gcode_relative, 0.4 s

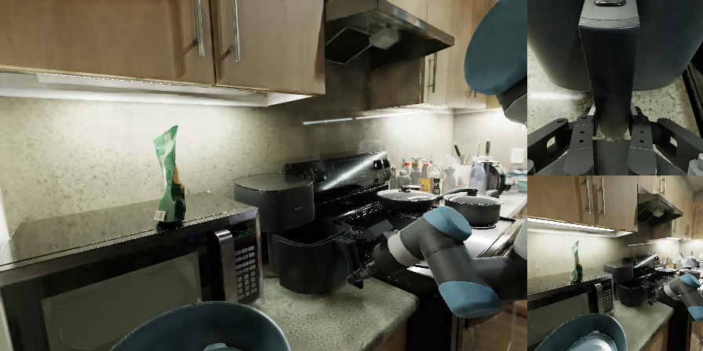R 564 -109 63, 71 4 -70, 5 -100 0, 30. Camera 171 466 450, 81 -57 -14, -58 -81 -5

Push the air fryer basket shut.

G91 G1 X-0.2 Y-0.5 Z-0.9 A0.0 B0.0 C0.0 S0.0
